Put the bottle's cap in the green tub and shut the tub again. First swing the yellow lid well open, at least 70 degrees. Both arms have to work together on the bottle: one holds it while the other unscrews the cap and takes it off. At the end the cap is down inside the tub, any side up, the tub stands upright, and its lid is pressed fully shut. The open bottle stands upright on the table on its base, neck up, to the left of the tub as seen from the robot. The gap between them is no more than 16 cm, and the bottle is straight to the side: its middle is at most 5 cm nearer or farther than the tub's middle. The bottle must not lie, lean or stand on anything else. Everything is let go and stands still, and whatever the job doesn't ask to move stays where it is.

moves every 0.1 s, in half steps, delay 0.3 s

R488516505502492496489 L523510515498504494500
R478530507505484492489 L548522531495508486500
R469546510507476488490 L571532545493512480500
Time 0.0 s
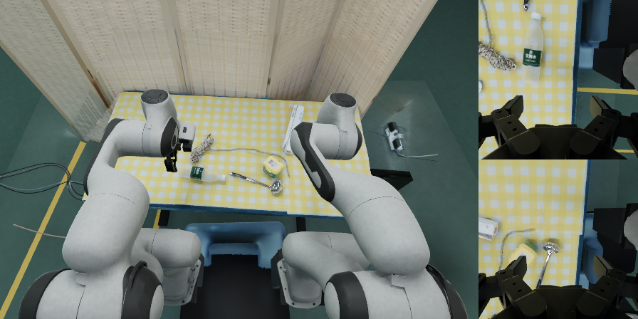C561 R570711368499600496500496400085e569624252 L446711369499600497497497400085e444625252

R470548506505478488500 L561534544491512481500
R472554506503476486490 L563540550489512481500
R472556508505474484489 L566542556489514479500
R471560512505472484490 L574542561488516477500
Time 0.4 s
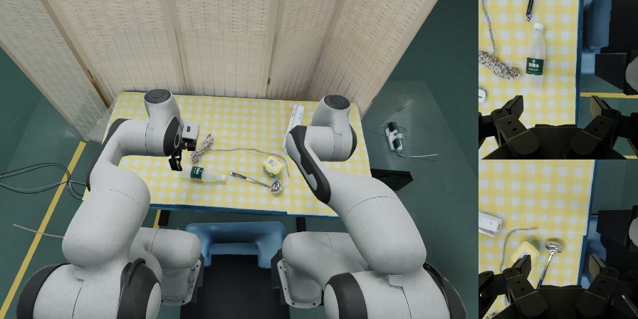C561 R567713369501600499505499400074e569624252 L452713371503600498494498400085e443623255

R475552510503476486500 L560536552489512481500
R474554508503476486489 L562538554489512481500
R473556510503474486489 L566538556489514479500
R469560512505470484490 L574542559488516477500
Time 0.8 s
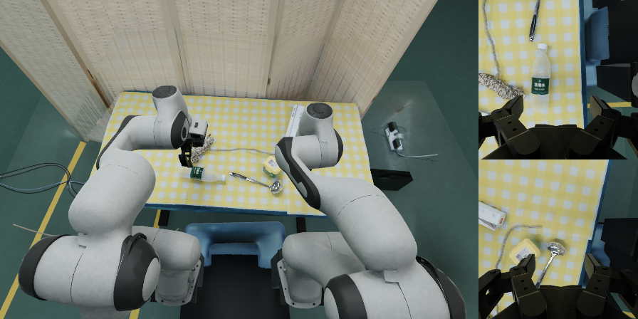C561 R563719371508600504515502401064e569624253 L462717377512599494488495401085e442620266

R474552508503476486500 L559536550491512481500
R472554508503476486490 L562540554491512481500
R473556510503474486489 L568540556491514479500
R467560512505472484490 L576542561490516477500
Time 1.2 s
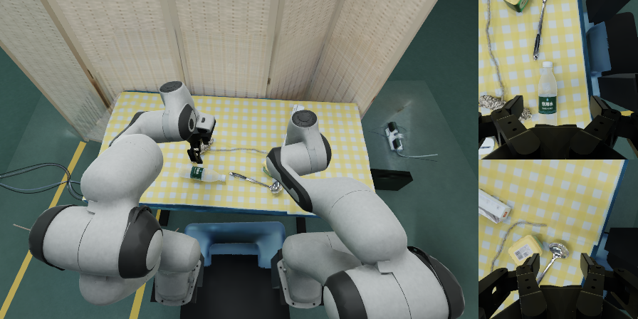C561 R559725372513599508526504404053e569622256 L471721383521597489481493402085e442617278

R472554506503478488500 L562538552493512482500
R468556506503478488490 L562542554491512483500
R468556508503478486489 L568542556491512479500
R464560508505476486490 L576544561490514477500
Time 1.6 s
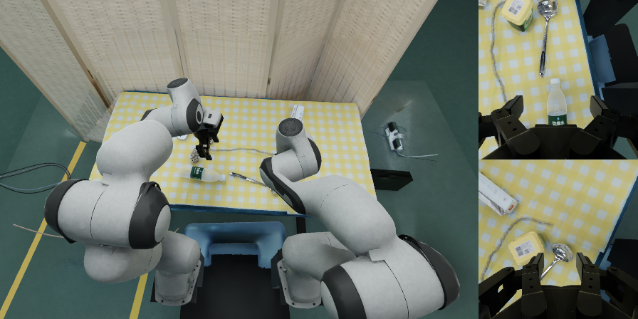C561 R555731374519597513538505408042e567621260 L480725389529594484475491404085e444617290

R470554506503484488500 L559538550491512481500
R470556506503484488489 L564540552491514481500
R472558508505482488489 L570540552489516479500
R469562512507478486489 L580540553488516475500
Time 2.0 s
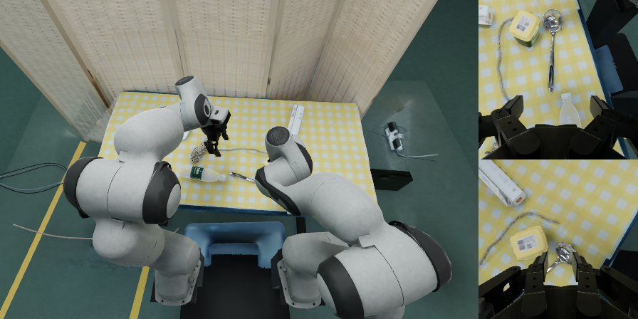C561 R550737376523596519550505413032e565619265 L490730395537591480469491405085e448618302

R476554508503484490500 L565534544489514481500
R474558508503482490490 L569538546489514479500
R473558510503480490490 L573538549488516477500
R467562512505478488490 L582538553488516475500
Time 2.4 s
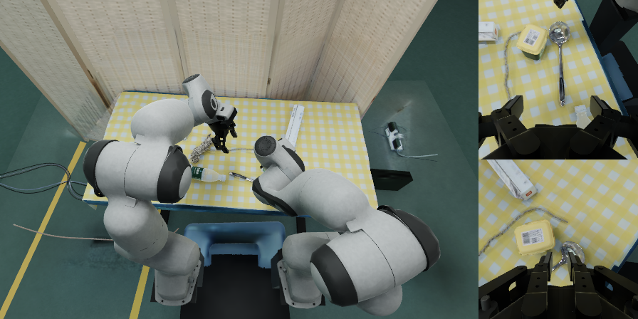C561 R546743377527593525559505419021e562618272 L498734402543587475463492408085e452621314

R470552508501484492500 L567534546491514479500
R467554512501484492489 L569544544490514477500
R463554516503482492489 L571550539488516473500
R457558519505478490490 L575556539488518471500
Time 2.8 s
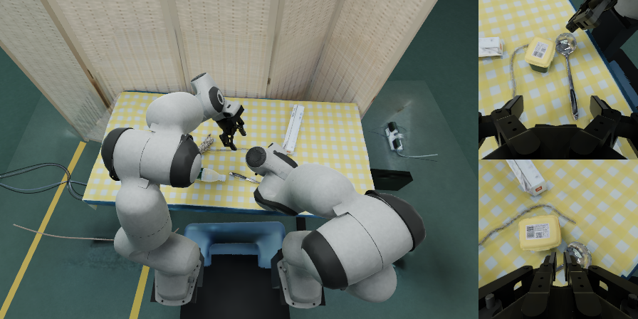C561 R542749378531590532568503427011e559618279 L508738407549582469456492410085e455626325

R463552514500484496500 L558548534488514475500
R471540510496492500500 L554560527488514475500
R485524509 L551568517488514473500
R493514509 L551574509488516469500
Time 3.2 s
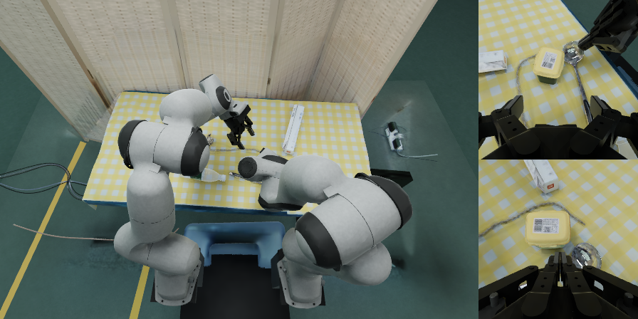C561 R538755380533586539576501435001e557618288 L517745412554576462449493414085e459634336

R496508506 L545562507490512473500
R498508502 L536558504490510475500
R498508502 L530548502493508478500
R500508500 L526540498493508478500
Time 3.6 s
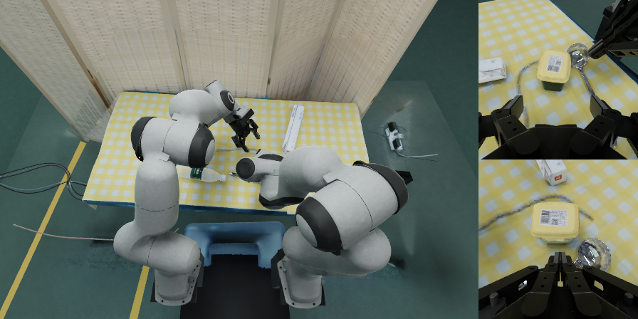C561 R536758381531587538577500437001e558618295 L523754413557569456443495418085e461642345

R500506500 L522534499493506480500
L520528499493506482500
L518522501495504484500
L518520501495504484500
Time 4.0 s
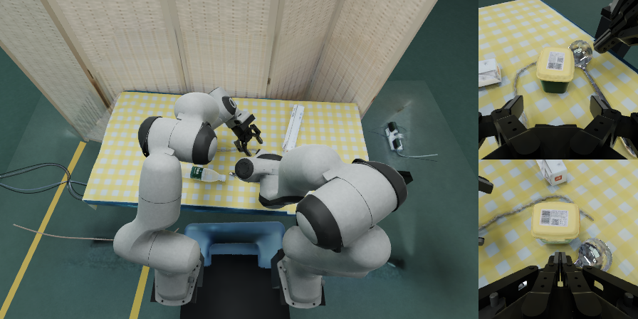C561 R536759381532587538577500436001e558618296 L527762412560564451439496421085e461649351

L516518501495504484500
L516516499495504484500
L516518499495502484500
L514514501495502486500
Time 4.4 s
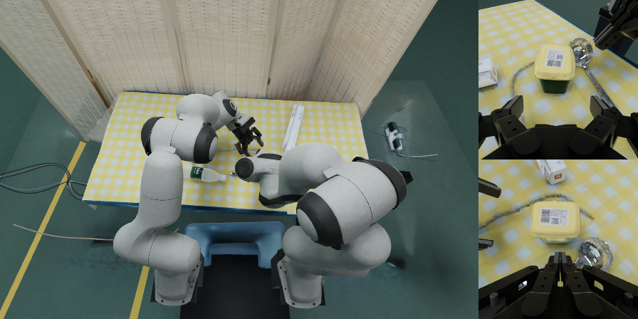C561 R535760381532587538577500436001e558618297 L528766411561561449437497422085e462653354

L512508501495500488500
L512504503495500488500
L510500503495500488500
L510498503495500488500
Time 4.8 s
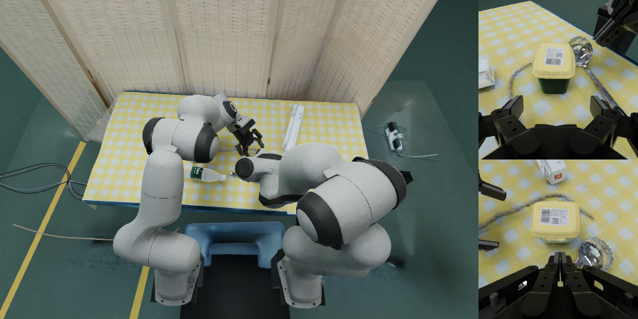C561 R535760381532587538577500436001e558618297 L529769411561560448436498423085e462655355

L510500503495500490500
L508502503497500492500
L504504504
L504502502
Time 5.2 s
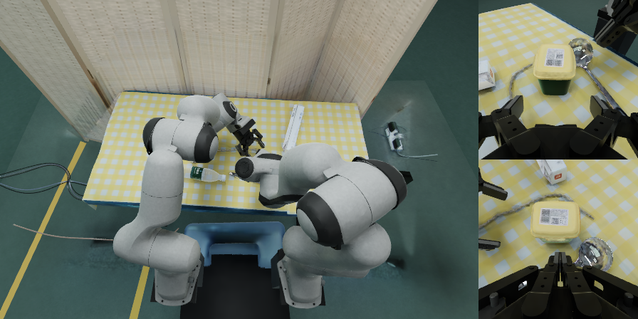C561 R535760381532587538577500436001e558618297 L529768411562558447436499423085e461655356

hold
hold
hold
hold
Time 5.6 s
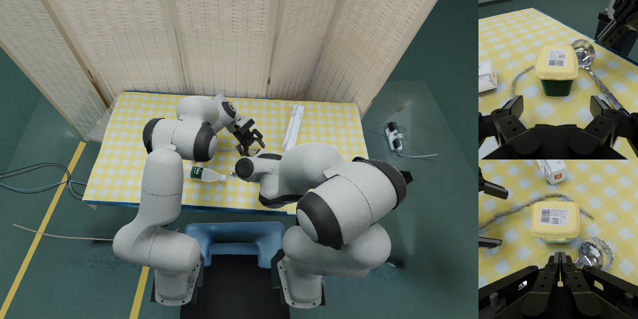C561 R535760381532587538577500436001e558618297 L530769411564556447436500423085e461657357

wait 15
L496500498
L496502496
L496502496
hold
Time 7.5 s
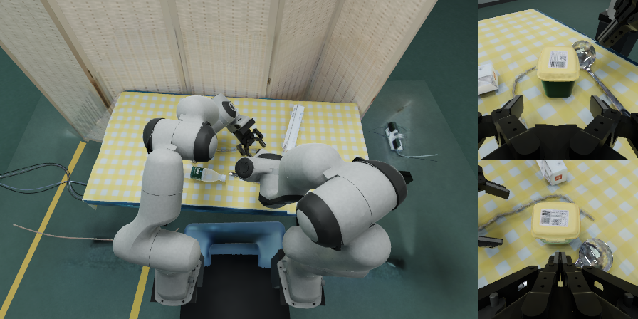C561 R536759381532587538577500436001e558618297 L530769412564556447436500423085e461657357

hold
hold
hold
hold
R498512500 L517516489
